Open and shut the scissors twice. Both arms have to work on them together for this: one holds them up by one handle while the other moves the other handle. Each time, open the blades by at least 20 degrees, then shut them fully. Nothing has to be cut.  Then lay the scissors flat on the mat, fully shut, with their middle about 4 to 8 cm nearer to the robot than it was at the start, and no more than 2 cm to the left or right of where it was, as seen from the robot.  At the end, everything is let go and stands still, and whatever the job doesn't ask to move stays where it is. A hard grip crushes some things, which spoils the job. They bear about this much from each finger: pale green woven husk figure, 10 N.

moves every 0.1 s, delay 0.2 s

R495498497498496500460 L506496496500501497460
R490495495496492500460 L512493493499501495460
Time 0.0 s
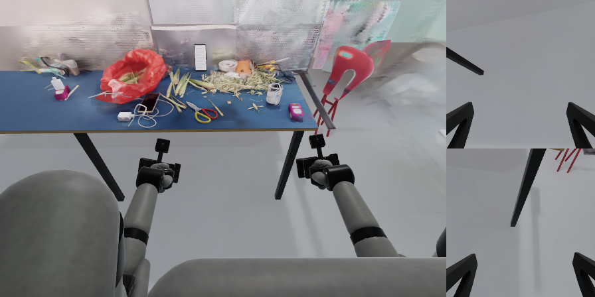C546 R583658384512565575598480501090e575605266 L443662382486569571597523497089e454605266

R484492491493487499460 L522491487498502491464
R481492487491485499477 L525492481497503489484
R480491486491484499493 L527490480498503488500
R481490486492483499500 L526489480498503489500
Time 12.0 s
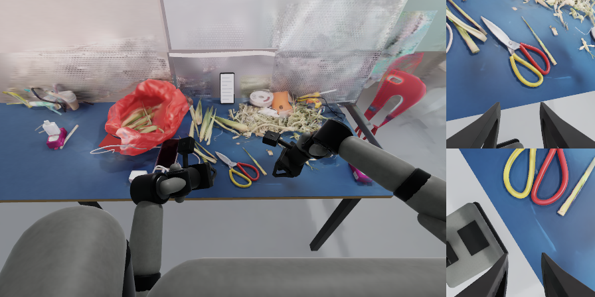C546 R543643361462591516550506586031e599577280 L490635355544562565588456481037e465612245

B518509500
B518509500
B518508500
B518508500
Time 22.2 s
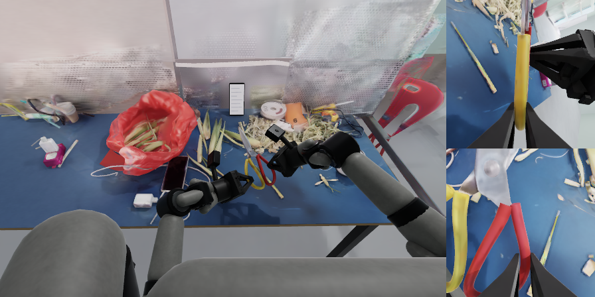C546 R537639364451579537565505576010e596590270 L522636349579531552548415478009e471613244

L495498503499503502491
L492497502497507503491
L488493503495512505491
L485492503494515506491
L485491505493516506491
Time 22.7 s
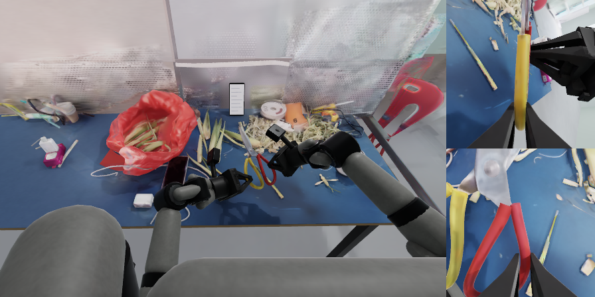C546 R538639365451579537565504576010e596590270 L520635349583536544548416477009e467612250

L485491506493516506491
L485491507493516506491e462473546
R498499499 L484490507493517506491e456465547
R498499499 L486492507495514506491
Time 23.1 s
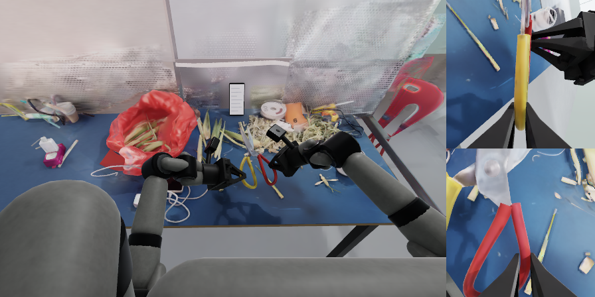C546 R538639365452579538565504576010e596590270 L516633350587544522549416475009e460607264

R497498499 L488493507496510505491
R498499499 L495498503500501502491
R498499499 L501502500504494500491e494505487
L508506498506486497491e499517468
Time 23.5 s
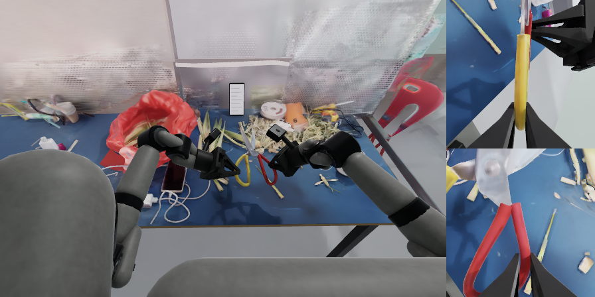C546 R538639365452579538565503576010e596590270 L512630351587550503549417472009e448597276

R498502497 L509509496507483495491
R498502498 L510510497508482495491
R498502498 L511509498508482495491
L512508499507482495491
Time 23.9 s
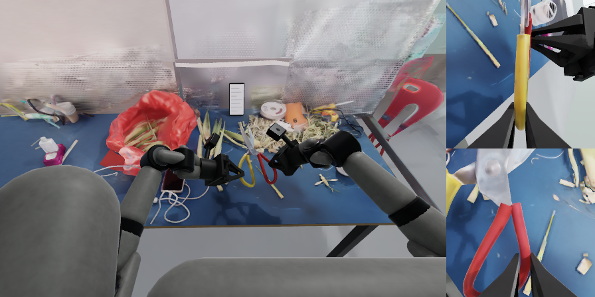C546 R538638365451579538565503576010e596590270 L516633350587543526549417474009e450604263

L512508499507482495491
L510507500506485496491
L507505501505488497491
L503503501503494499491
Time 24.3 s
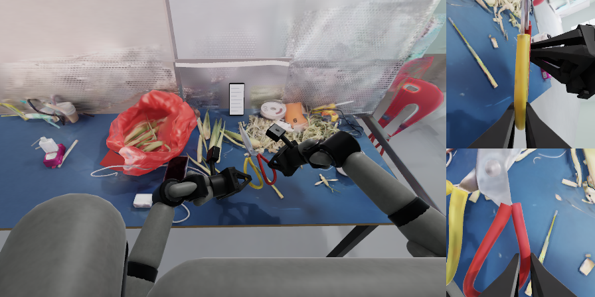C546 R538639365451579537565504576010e596590270 L521635349581533547548416477009e456610249

L499501502
R500498501 L495498502498503502491
R500499501 L492497502496507503491
L489493502494513504491
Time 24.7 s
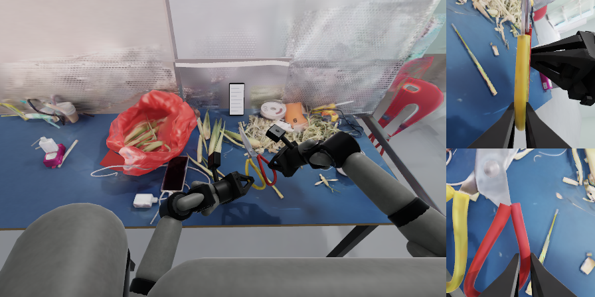C546 R538639365451579537565504576010e596590270 L522636349579531554548415477009e459611245

L487491503493516505491
L485490504493517506491
L484490506493517507491
L485490507493517506491
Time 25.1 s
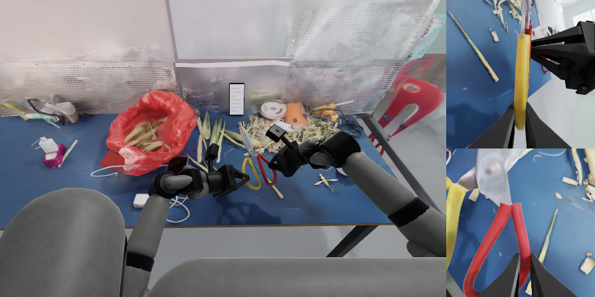C546 R538639365451579537565504576010e596590270 L518634349585539536548416476009e453607256

L485490508493517506491
L488491507494514505491
L490492507496511505491e479464534
L497497503500502502491e485483509
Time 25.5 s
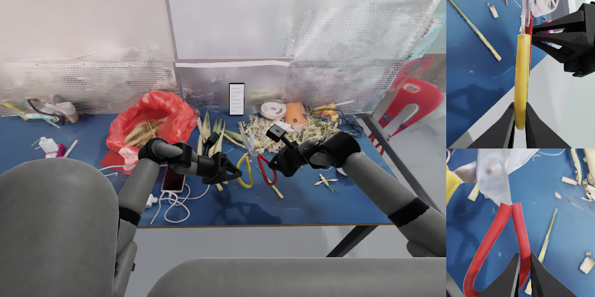C546 R538639365452579538565504576010e596590270 L512631351587549507549417473009e445597273

R499498500 L502500501504493499491
L508505498507486496491
R500502498 L511508496508483495491
R500503498 L512509497508482494491
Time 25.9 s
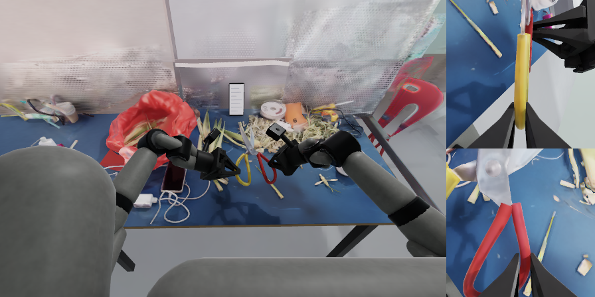C546 R538638365451578538565503576010e596590270 L513631351587549510550418472009e442594275

R501503498 L511508497507483495491e512520462
R501502499 L507505498504489497491
L505504500503492498491
R502500501 L506503501504492498492
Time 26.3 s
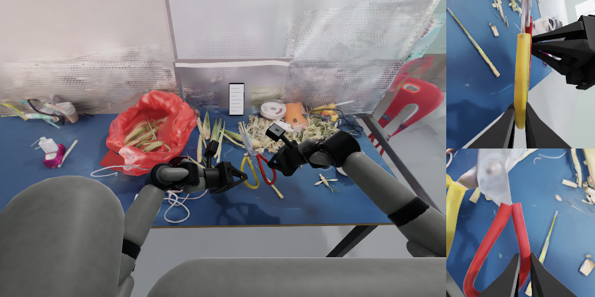C546 R537638365451579537565504576010e596590270 L517634349585540534549416475009e446604259

R502500501 L506501503505490498491
L506502502504491498491
R502500501 L505502501504492498491
R502500501 L505502502504491498491
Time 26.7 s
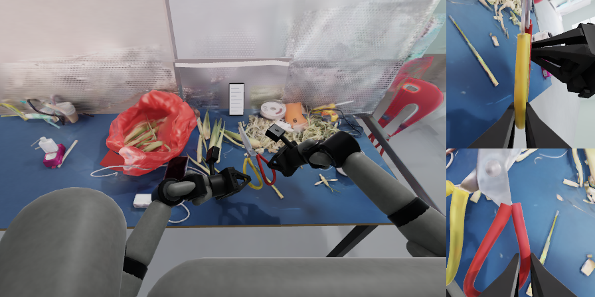C546 R537639365451579537564504576010e596590270 L520635349582534547548416477009e450607251

R502500501 L504501502503493499491
L501500503502496499491
hold
L499499502
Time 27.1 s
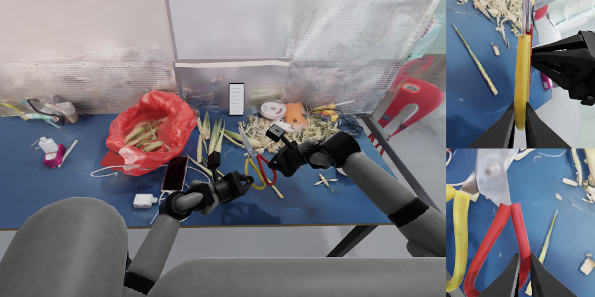C546 R538639365451579537565504576010e596590270 L522636349578531554549416478009e453609246

L499498503
L499498503
L500498502
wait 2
L500499501500500500514
L500499500500500500514
L500500500500500500512
L500502498
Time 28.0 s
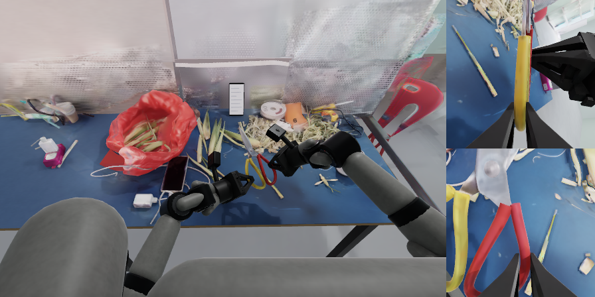C546 R538639365451579538565504576010e596590270 L522636350578530555548415478015e453609246

L500502498
L500502498
L500502498
L489497491499500501510
L478492484500500500510
R500504495498500497492 L471492479499500500514
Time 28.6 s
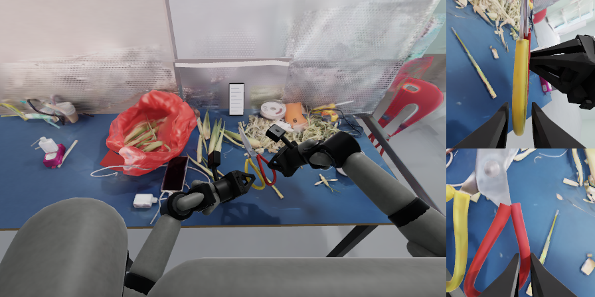C546 R537639365451579537565504576010e596590270 L521635350578529556548415477024e453609245

R500508490496500494492 L473496474498501501510
R500506492497500495492 L484497481498501500505
R502509492497500492492 L490499487499501500506
R502517487494500488492 L490498487499501500505
